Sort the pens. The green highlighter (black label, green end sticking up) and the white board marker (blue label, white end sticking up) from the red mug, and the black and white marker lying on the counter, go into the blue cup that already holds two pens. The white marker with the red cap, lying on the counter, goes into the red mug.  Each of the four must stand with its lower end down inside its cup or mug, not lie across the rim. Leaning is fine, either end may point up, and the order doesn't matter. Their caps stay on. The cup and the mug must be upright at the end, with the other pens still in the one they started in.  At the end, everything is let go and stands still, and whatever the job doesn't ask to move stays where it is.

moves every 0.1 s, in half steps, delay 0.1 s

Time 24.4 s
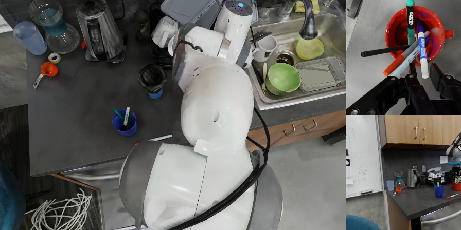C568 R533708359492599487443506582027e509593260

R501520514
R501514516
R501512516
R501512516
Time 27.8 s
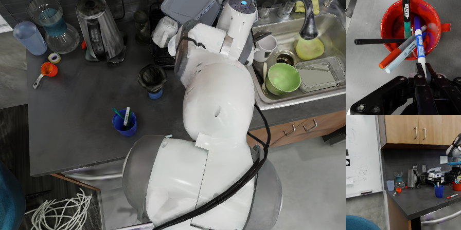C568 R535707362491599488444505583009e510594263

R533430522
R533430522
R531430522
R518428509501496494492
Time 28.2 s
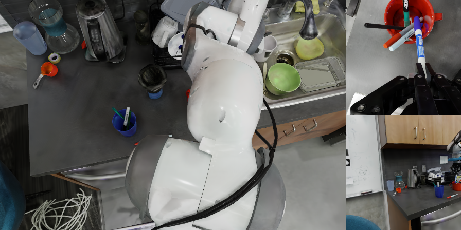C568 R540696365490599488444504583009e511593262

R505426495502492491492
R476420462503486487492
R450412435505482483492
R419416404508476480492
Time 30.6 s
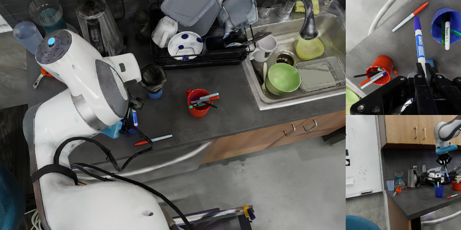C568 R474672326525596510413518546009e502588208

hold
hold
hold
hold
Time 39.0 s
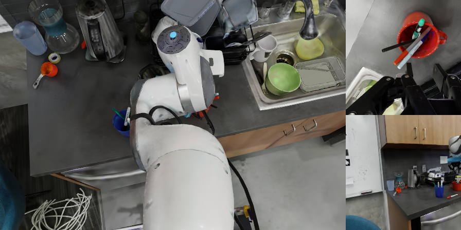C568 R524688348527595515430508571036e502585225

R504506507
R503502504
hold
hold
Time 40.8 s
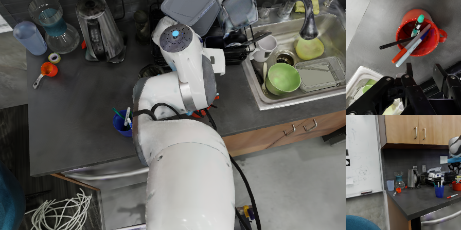C568 R525689350526595516429508570036e503585227

R499502496
R499502496
R487512484
R474522473
R457538462
R446550456502504500500
R451558461
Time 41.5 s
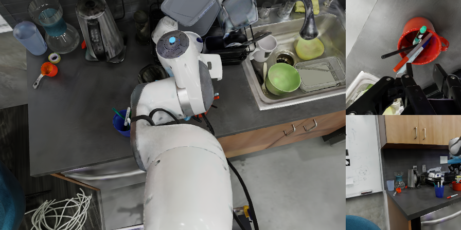C568 R523692347526595514428509569036e503585226

R461560467
R478556484
R489552496
R497548507
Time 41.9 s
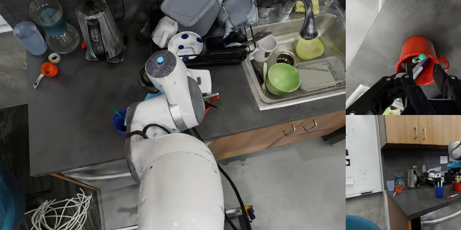C568 R517702340527595514429510569036e502585225

R503550514
R506546517
R506544519
R504532520
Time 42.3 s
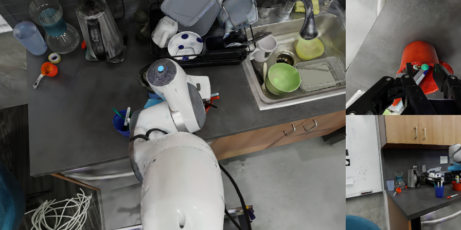C568 R518707340527595515429510569036e502585228

R499522516
R497514517
R497508515
R497506515
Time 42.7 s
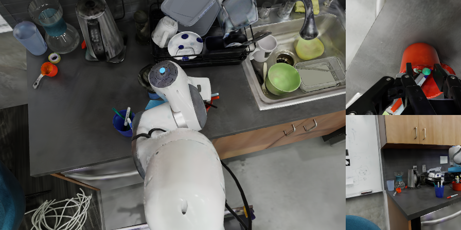C568 R518710340527595515429510569036e502585230

R497506515
R499506515
R499506513
R500502510
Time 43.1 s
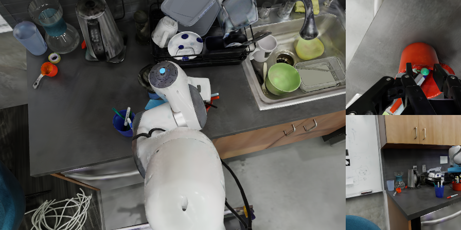C568 R518710341527595515429509570036e502585231

R500500508
R499498504
hold
hold
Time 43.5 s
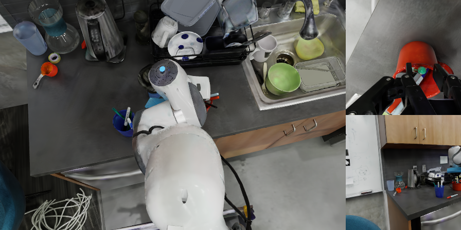C568 R518711342527595515430508571036e502585233

hold
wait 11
R502500498498500500464
R502498498498500500464
R500498498500500500469
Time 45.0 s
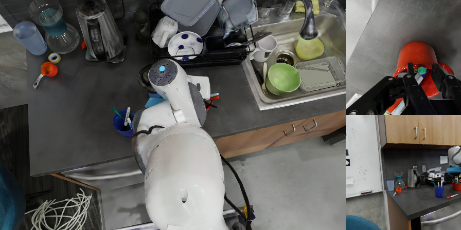C568 R518711342527595515430509571027e502585233

R500498500500500500478
R500498500500500500487
R500498500500500500490
R500498500500500500490
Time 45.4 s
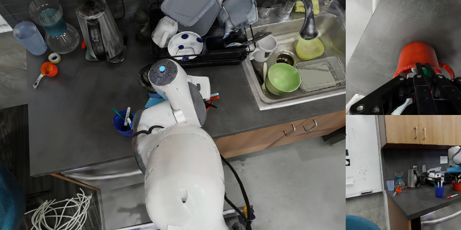C568 R518711342527595515430509571010e502585233

R500498500500500500490
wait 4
R493486495
R486472491
R476454483
R467442478
R464436475
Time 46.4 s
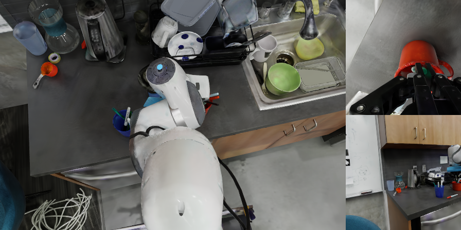C568 R517707341528595514431510571010e502585229

R464434473
R463434471
R463436469
R451430471498498509490
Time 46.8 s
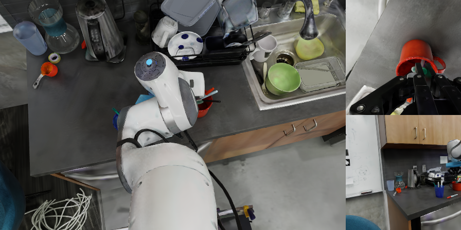C568 R513697338529595514431510572010e501586219

R439424472497502513490
R407416485495508524490
R381414496492512532490
R360418513490516541490
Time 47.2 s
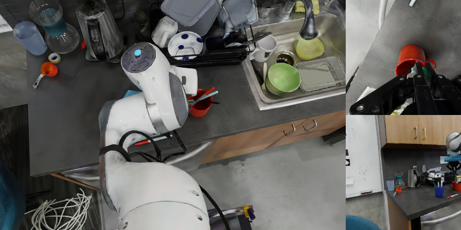C568 R503685334523597512434506575010e501587211

R348426525487522546490
R344436534485526548490
R339446543482530551490
R347456542483528544490
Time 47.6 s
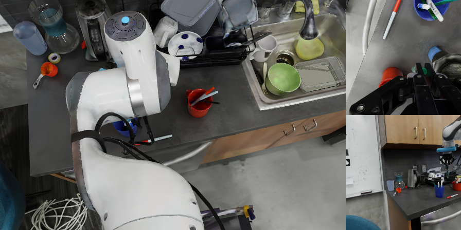C568 R481672334501600507441495581010e502587211

R355464538483526538490
R381476525485520528490
R402484512488516521490
R439494511493512514490
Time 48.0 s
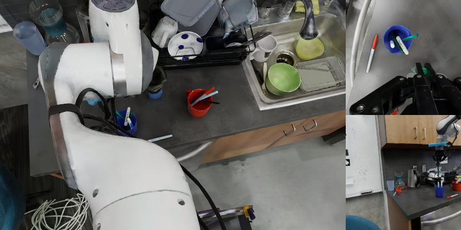C568 R461665336483599502451490586010e502586217

R466502511493508507490
R484506513495506505490
R489508515495506505490
R489510515497506505490
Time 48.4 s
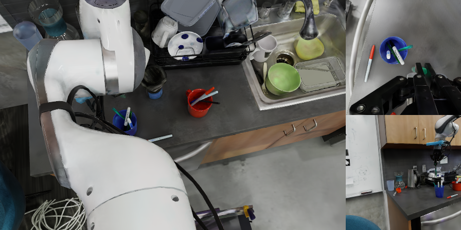C568 R456663336480598501453490587010e502586218

R491510514497506505490
R493508516496504503490
R495506513
R498502511
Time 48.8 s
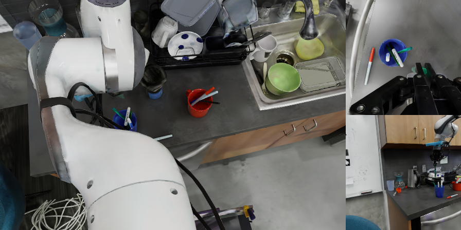C568 R455664336479598499454491588010e501585220

R499500506
hold
hold
hold
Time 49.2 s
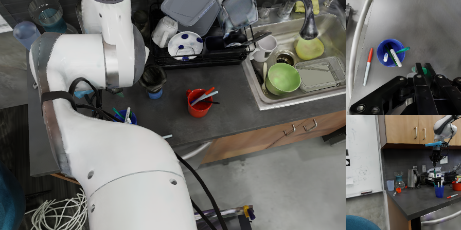C568 R455665338479598499455491589010e501585222

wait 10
R502502498
R502502498
R502504498
R502504498
R502502498
hold
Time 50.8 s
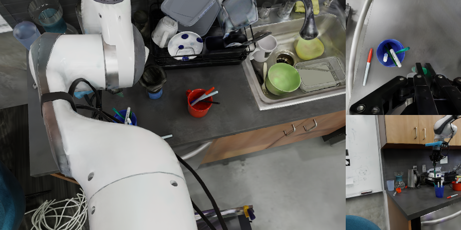C568 R455664338479598499455491589010e501585222

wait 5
R494506483495504505490
R487510466489508508490
R480518451482512514490
R476524442477516519490
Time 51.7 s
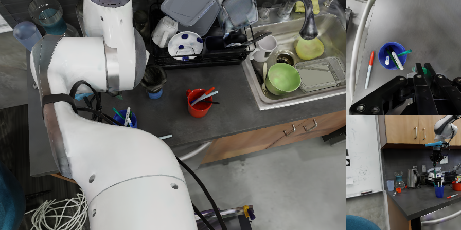C568 R454665336476597498457492590010e502585221

R481530447481512516490
R487534458484510511490
R494540473489506506490
R497544484495504503490
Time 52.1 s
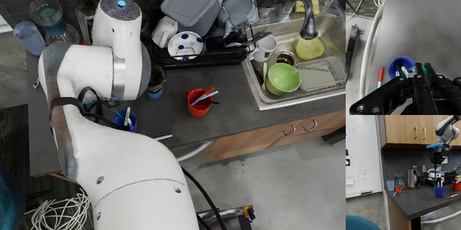C568 R452671329470595491463497593010e502586219

R497550495
R498556500
R497560505
R498564509
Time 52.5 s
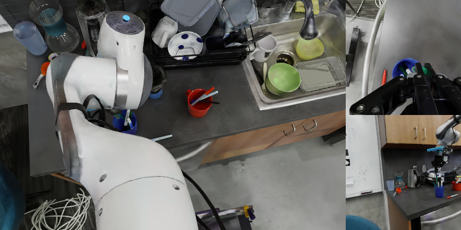C568 R452678327469595491465498594010e502586219

R498566511
R496568511499496504490
R497566513499494504490
R497564513499494504490
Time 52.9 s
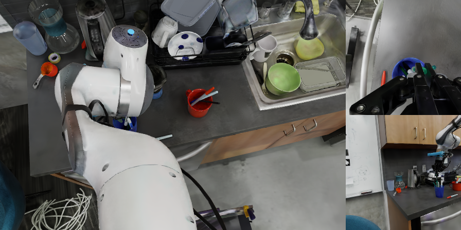C568 R453686328469595491466498594010e502585222

R497558513498494502490
R496554511498494502490
R496544509498494502490
R496538509499494504490
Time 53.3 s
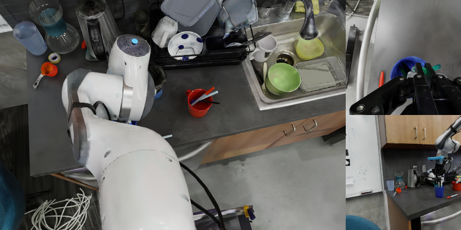C568 R454695328469595491466498594010e501585227

R494526509499494504490
R494516509501494504490
R494508509501494504490
R493504507501494504490
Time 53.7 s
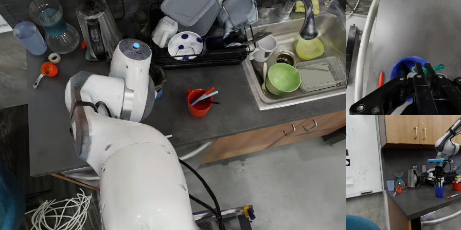C568 R454699329469595491466498594010e501585229

R493504506499494504490
R493504506
R495504507
R495502507
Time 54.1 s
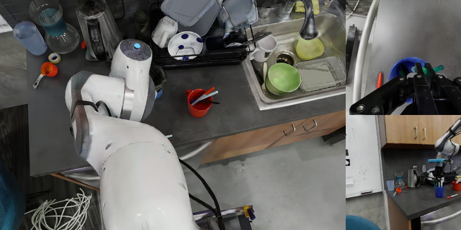C568 R453699329468594490464498593010e501585229

R495500507
R495496507
R497496505
R498496502
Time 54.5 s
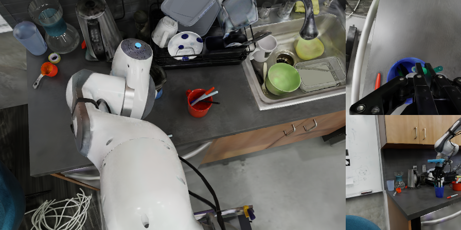C568 R453700330468594490463498593010e500585231

hold
hold
R501498496
R501498496
hold
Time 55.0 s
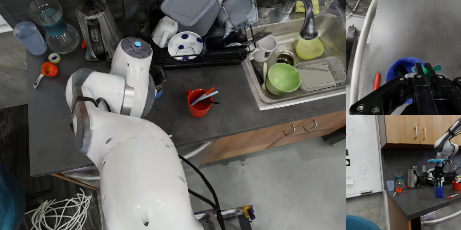C568 R453700330468594490463498593010e500585231

hold
hold
hold
hold
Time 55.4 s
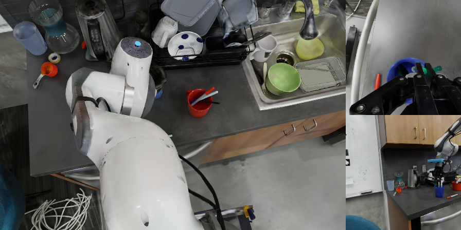C568 R453700330468594489463498593010e500585231

hold
R500500500502502500517
R500500500502502500517
R500500500502502500516
R500500500502502500508
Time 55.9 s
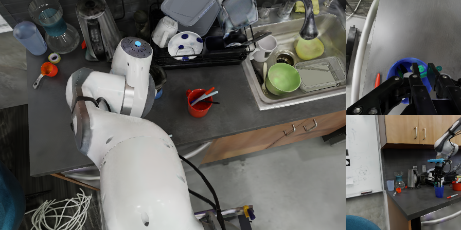C568 R453700330468594489463498593023e500585231

hold
hold
hold
hold
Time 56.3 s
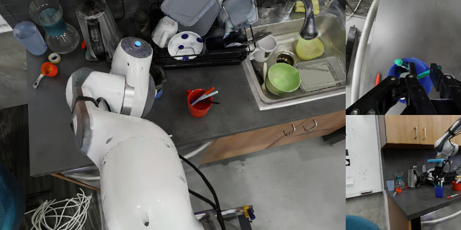C568 R453700330468594489463498593027e500585231

hold
hold
R501500496
R503484495
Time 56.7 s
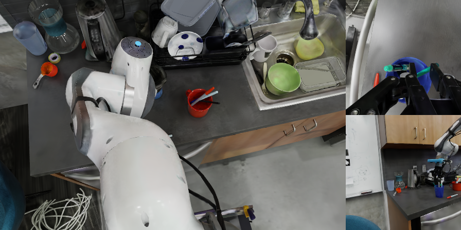C568 R453699330468594490464497593027e500585231

R505468497
R512452498
R519442494
R541444490494500499500
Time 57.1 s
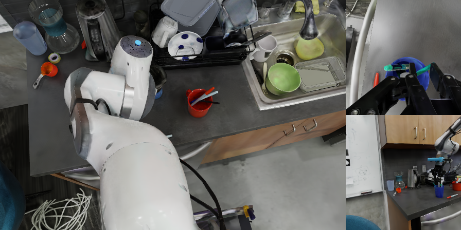C568 R453696330467594492464496593027e501585228

R562450485494502499500
R591474475492502500507
R608494467492502500507
R621532454492502502508
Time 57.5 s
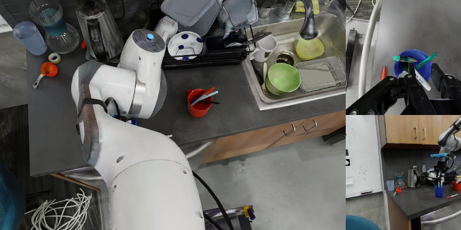C568 R460689328465593491468497595032e503585222

R626560445490502502500
R625588441490502502500
R621604444491500504500
R614606458495500503500
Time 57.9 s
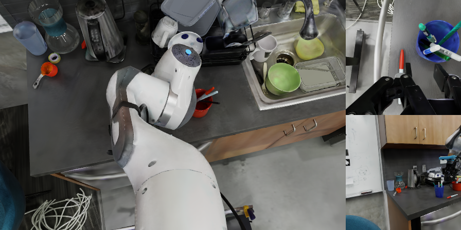C568 R477697322462592488473501596038e505586220

R606606472496498503500
R588590490496498501500
R574574501
R549550508498494498500
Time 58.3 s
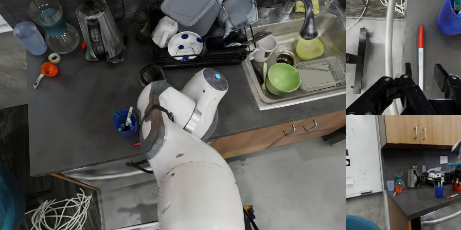C568 R490710316460591488476502597038e506585222

R530530508498494498500
R519516510500494500500
R515508511500494500500
R513504512500494500500
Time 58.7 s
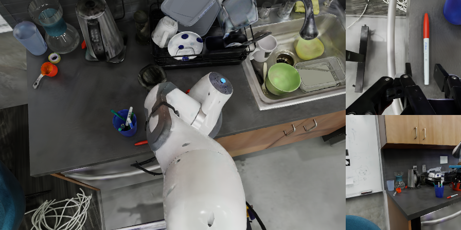C568 R495715316460591487476503597038e506585227

R513504512500494500500
R512504510
R512504508
R507504505
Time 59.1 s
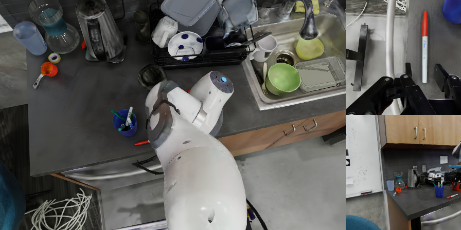C568 R495716317460591487474502597038e506585229

hold
hold
R499498496
R499496494
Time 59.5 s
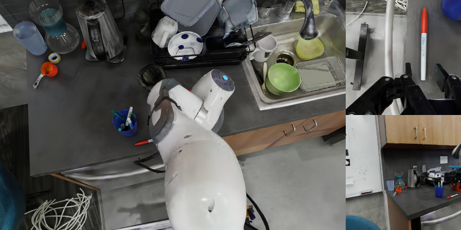C568 R496717318460591487474503596038e507585231

R499496494
R499496494
R499496496
R500496498
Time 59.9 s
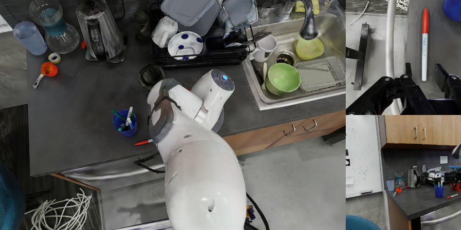C568 R496717318460591486473503596038e507585231

R500496498
R500496498
R500496498
R500496498
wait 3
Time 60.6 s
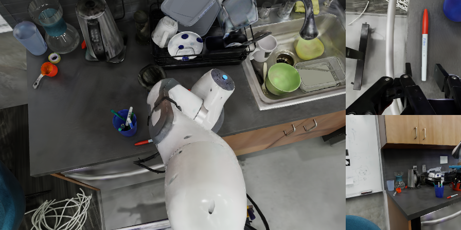C568 R496716318460591486473503596038e507585230

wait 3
R493516507500502502500
R487528517503502504500
R484544522503502505500
R481560528505502505500
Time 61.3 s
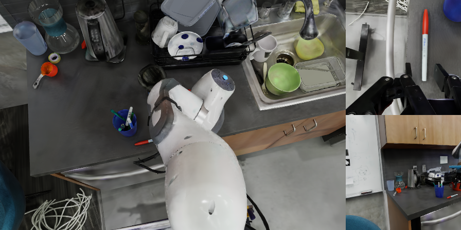C568 R496716318460590486474503596038e506585231

R485570526505500505500
R488574521
R491570518
R493562516
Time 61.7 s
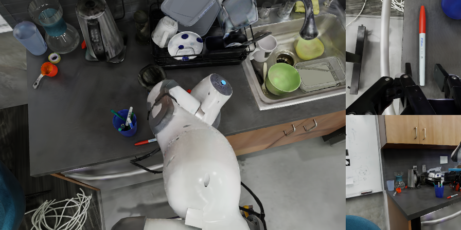C568 R495723319458590487475502597038e506586237

R495552515
R495544515
R495534515
R495528517
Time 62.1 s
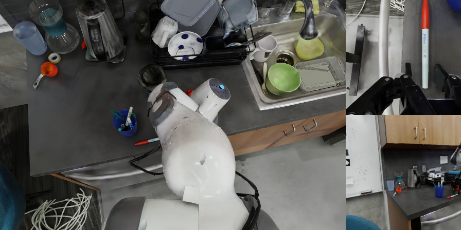C568 R495729319458590487475502597038e506587243

R495522517
R493520518
R493518518
R493518518
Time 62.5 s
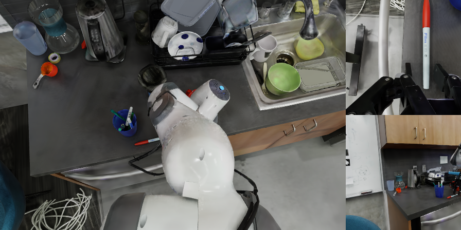C568 R495730319458590487475502597038e506587244

R495518517
R495518517
R497516513
R498512511
R500506508
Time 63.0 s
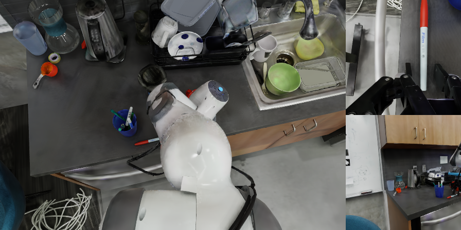C568 R494732320457590488474501597038e506587246

R501500506
R500496502
R500496500
R500496498
